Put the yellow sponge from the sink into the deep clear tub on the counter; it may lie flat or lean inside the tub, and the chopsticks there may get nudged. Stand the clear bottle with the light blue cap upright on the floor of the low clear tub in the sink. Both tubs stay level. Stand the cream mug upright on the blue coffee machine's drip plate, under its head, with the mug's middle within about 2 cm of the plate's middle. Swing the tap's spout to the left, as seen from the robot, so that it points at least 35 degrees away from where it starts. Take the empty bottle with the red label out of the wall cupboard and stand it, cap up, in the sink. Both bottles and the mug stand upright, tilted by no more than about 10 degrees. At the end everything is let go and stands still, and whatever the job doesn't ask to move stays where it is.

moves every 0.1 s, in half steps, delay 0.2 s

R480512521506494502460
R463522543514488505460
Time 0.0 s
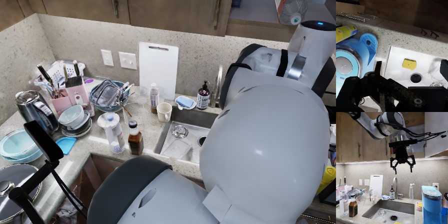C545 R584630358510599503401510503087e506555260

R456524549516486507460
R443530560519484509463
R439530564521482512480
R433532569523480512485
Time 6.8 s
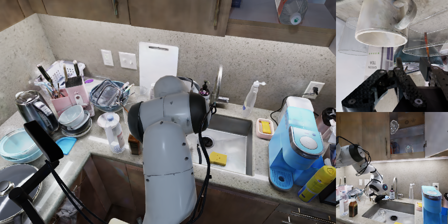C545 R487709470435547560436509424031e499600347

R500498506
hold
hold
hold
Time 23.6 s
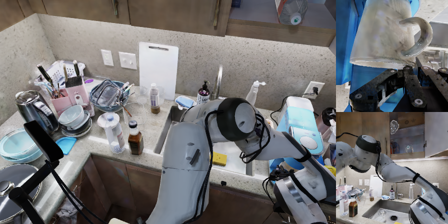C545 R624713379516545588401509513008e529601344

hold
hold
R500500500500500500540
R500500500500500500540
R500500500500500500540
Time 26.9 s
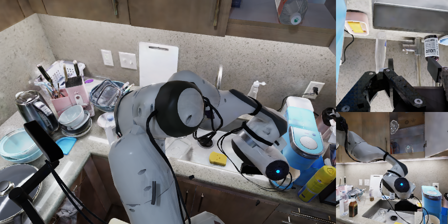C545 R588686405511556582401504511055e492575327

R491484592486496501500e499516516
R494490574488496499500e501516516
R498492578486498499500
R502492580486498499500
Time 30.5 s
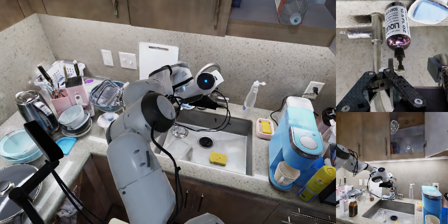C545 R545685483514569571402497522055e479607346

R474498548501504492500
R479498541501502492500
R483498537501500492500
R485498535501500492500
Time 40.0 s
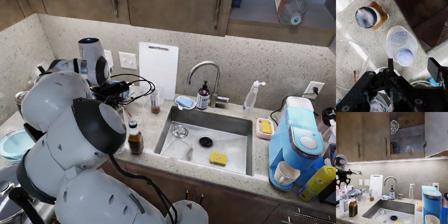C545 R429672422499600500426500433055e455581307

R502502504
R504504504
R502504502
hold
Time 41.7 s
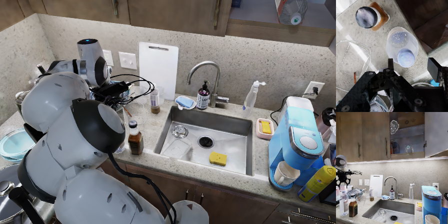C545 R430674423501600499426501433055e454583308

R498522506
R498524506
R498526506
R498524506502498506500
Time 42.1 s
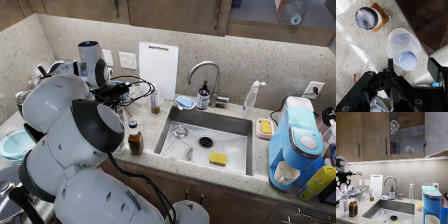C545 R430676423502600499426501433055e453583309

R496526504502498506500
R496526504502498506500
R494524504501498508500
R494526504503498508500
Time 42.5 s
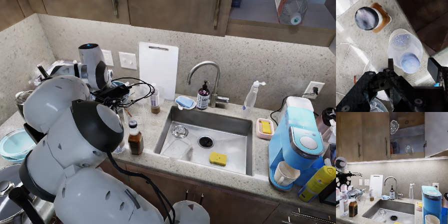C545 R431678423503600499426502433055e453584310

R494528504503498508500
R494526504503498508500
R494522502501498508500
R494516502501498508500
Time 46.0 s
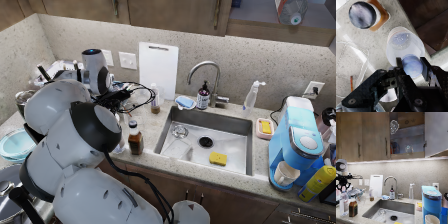C545 R430683423500600500426500432031e452586310

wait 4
R491468487
R482438477
R482432446500506500490
R488438419498512498490
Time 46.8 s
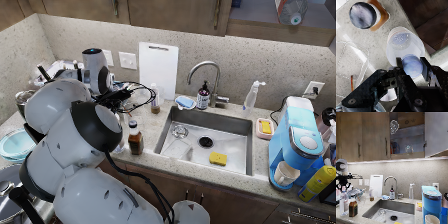C545 R429682423499600500426500432031e452585309

R500452398496518496490
R506472414496514494490
R524484416498516494490e543440441
R540492421500520494490e554438444
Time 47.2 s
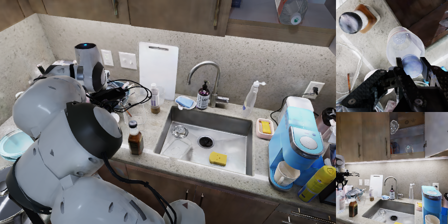C545 R426673413497600500423497436031e455577300

R552492416500524494490
R541490429500518496490
R551488436500518498490
R564486447500518498490
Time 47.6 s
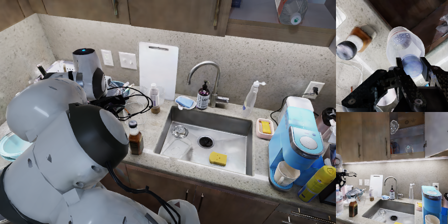C545 R430673403499600500418499443031e459571293

R580484452502520496490
R565484465502516498490
R564486471502516500490e580458482
R570486481502516500490e571466485
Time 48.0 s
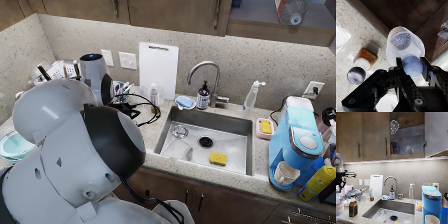C545 R442673394500600499412499452031e468564286

R581482488504520500490
R562482497504516500490
R566480509504516498490
R568478523506518496490
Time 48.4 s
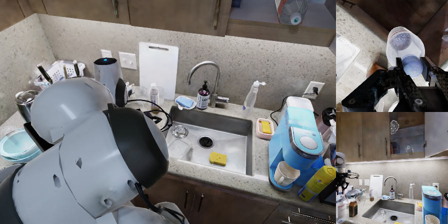C545 R453674389498600498409498459031e474561283

R582474534506520496490
R567472537508516497490
R566470549508516497490
R568470561508516495490
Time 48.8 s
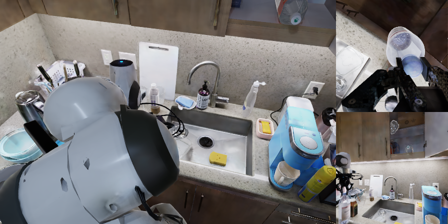C545 R463674388498600497406497466031e477560282

R575470574506518494490
R563470569506516496490
R554468582506516498490
R549464596506516500490
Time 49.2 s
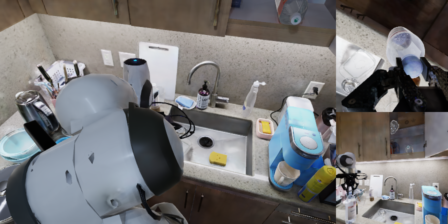C545 R474675391499600497403499474031e478559285

R552460608506518498490
R539456597508514501490e538504559
R546452602508516501490
R551454600506516498490
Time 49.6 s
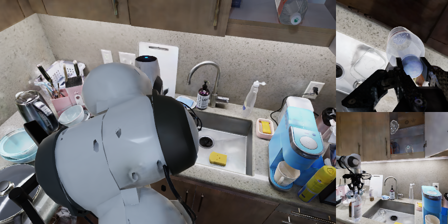C545 R483676401499600497402499482031e484559294

R553462600504516496490
R546470584502512494490
R554484584501512490490
R554498588499512488490
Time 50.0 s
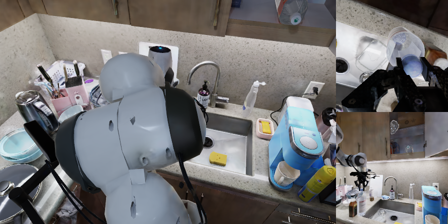C545 R489672410495600500401495490031e485561300

R559506597499512488490
R552508584497508486490
R552524582497506486490
R548538582497506488490
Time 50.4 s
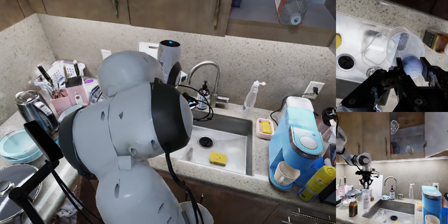C545 R497672420495600501400495497031e481566308

R550550586497506490490
R543542573497506492490
R541556567495504492490e486570581
R535566563495502492490
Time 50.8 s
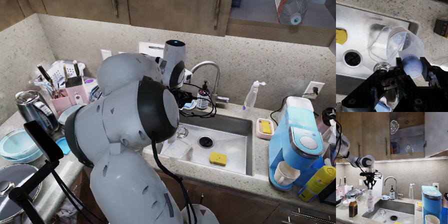C545 R503677429496600502400496502031e478572317

R531578565496500494490
R526566556496498494490
R528570554498498494490
R522566550498498494490
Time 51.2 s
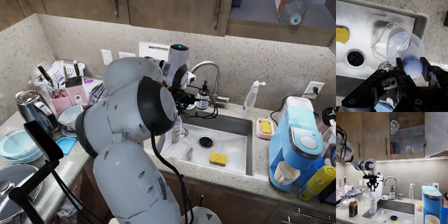C545 R506685434497600501400497504031e477578325

R520564548500498494490
R519558544498498494490
R517552539498496494490
R515542535498496496490
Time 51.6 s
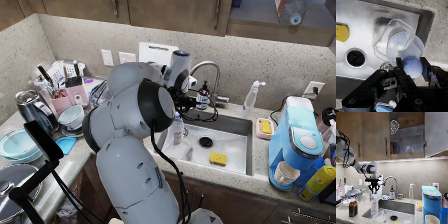C545 R509694438498600500400498504031e477584331

R514538533
R514534531
R512534531
R512534531
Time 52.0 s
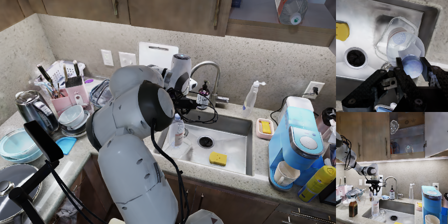C545 R510698439498600500400498504031e477588334

R512536529
R512534527
R512528525
R510524523
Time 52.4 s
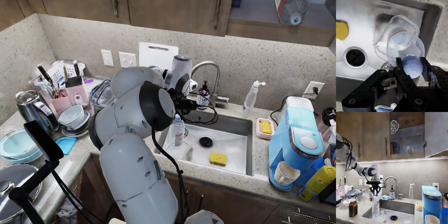C545 R511700441498600500400498504031e477589335

R508520523
R506518521
R506518521
R507518519
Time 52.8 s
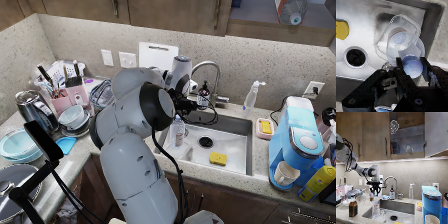C545 R511701441498600500400498504031e477590336

R505514514
R503508508
hold
R496494496
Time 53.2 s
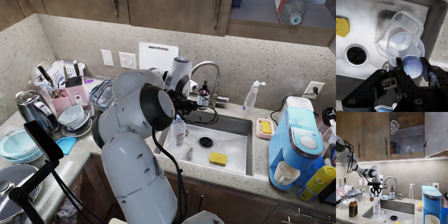C545 R512704444500600500400500502031e477593338

R496490494
R498490494
R499492492
R501492492
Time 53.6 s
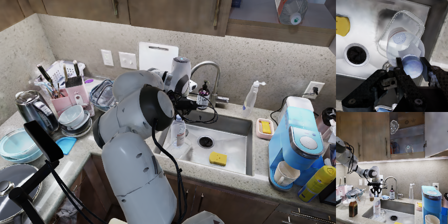C545 R512704444500600500400500502031e477595339

R498492494
R498494494
R496494494
R498498494
R498500494
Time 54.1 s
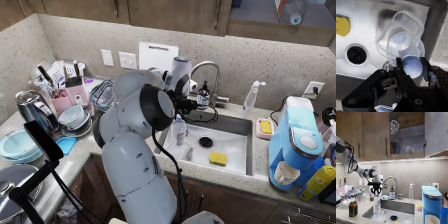C545 R512703444500600500400500502031e477594338

R501502492
R498502494
R498502496
hold
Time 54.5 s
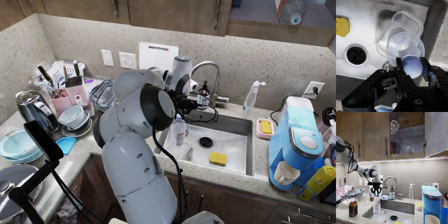C545 R512703444499600500400499503031e477594338

hold
hold
hold
hold
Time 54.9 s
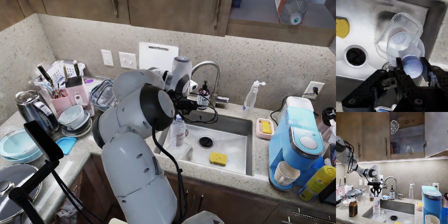C545 R512703443499600499400499503031e477593338

R504500502
hold
hold
hold
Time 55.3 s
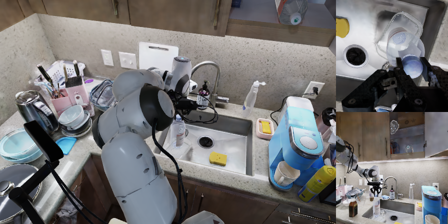C545 R512703443499600499400499503031e477593338

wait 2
R498504504
R495508508
R493510510
R493514514
R491518517
R493520519
R495524520
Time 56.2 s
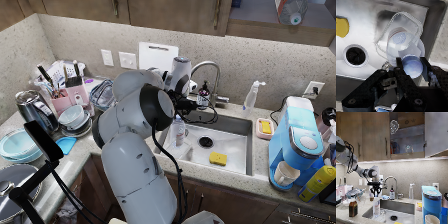C545 R511703443499600500400499502031e477593338

R496528522
R498530522
R502534522
R502536522
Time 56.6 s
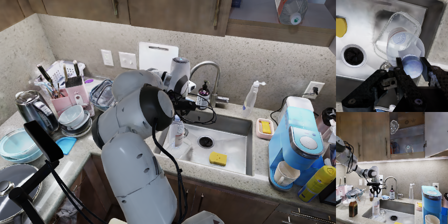C545 R510704443499600500400499502031e477594338

R504536522
R504536522
R502536522
R502536522
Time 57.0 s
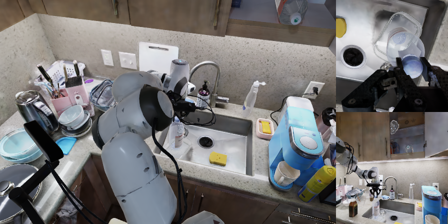C545 R510706443499600499400499502031e477595339

R502536524
R502538524
R502536524
R502536524
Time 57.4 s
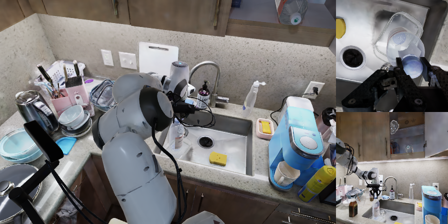C545 R510709443499600499400499502031e476596339

R502536524
R502536524
R502536522
R504538522
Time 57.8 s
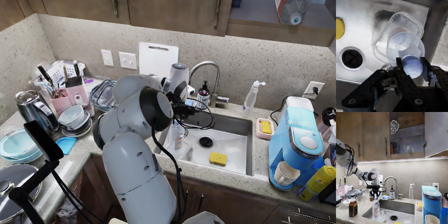C545 R510711443500600499400500502031e476597340

R504536522
R504538522
R502538524
R502538524
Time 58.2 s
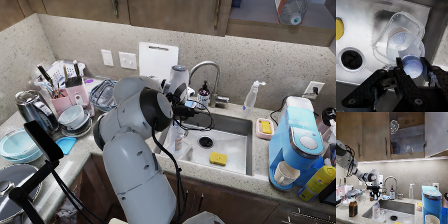C545 R510714443500600499400500503031e476599341

R502538524
R502540522
R502538522
R502538522
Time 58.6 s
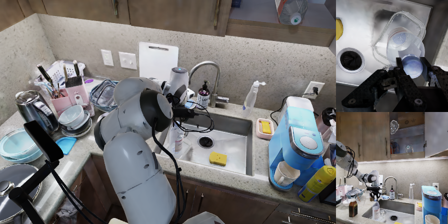C545 R510717443500600499400500503031e476600341

R502538522
R502538522
R502534522
R502528522
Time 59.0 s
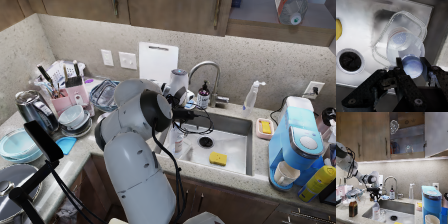C545 R510719443500600499400500502031e476601342

R502524522
R502522522
R502520520
R501514516
